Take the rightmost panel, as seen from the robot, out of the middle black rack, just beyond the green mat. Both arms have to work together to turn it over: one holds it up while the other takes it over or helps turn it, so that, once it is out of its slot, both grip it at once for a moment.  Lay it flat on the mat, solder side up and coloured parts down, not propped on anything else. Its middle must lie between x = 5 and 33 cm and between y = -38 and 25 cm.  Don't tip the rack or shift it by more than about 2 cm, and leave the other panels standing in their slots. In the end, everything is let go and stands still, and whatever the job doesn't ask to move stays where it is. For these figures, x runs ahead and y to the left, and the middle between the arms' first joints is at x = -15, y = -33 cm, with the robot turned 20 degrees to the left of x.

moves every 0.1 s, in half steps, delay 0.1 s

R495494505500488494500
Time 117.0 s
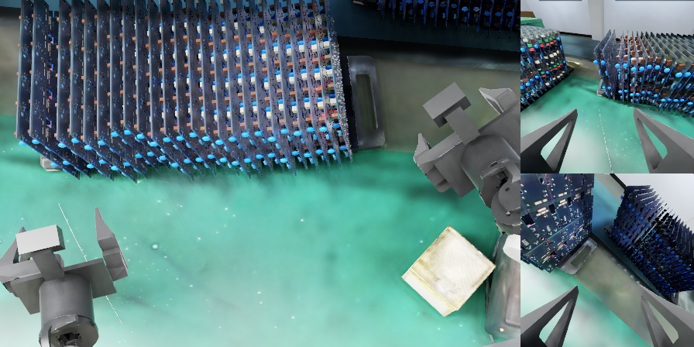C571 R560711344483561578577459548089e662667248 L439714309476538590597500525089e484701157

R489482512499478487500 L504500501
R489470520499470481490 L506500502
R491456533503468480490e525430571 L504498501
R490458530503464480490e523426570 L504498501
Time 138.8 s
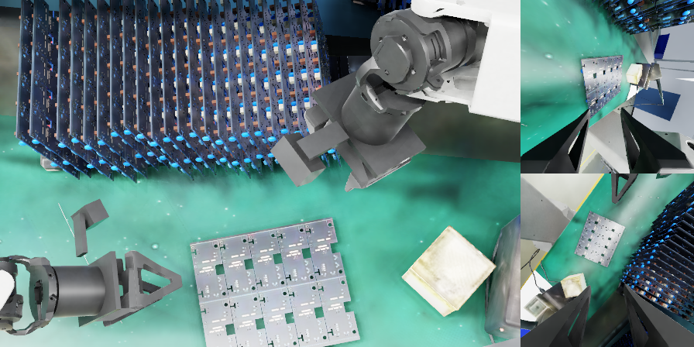C571 R519683316476596483443500582050e640627312 L473723290580558514558419509048e378651196

hold
hold
hold
hold
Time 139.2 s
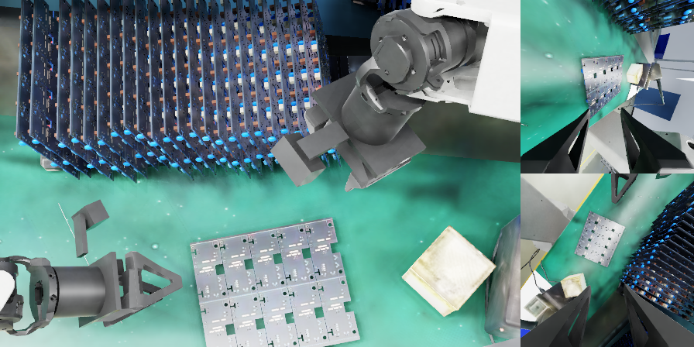C571 R519683316476596483443500582050e640627312 L473723290580559514558419509048e378651196

hold
hold
hold
hold
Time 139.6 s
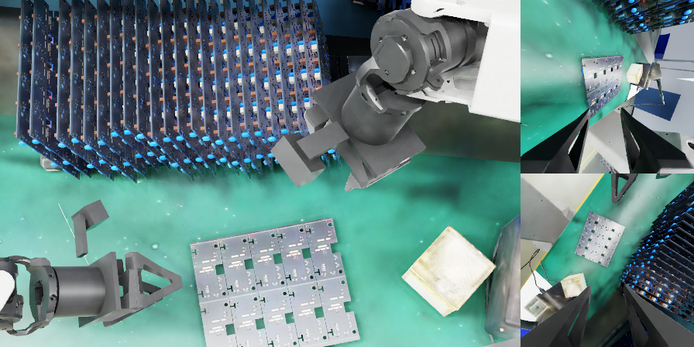C571 R519683316476596483443500582050e640627312 L473723290580559514558419509048e378651196

hold
hold
hold
hold
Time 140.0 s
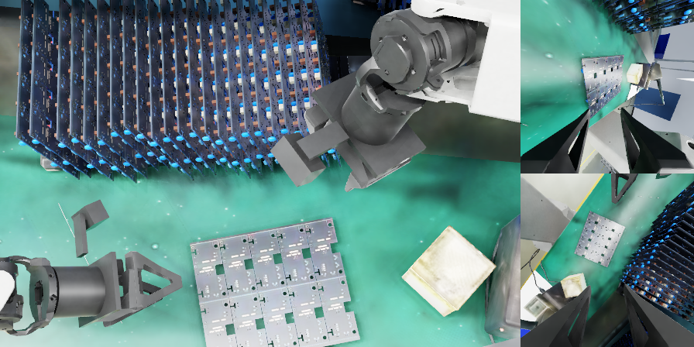C571 R519683316476596483443500582050e640627312 L473723290580559514558419509048e378651196

done
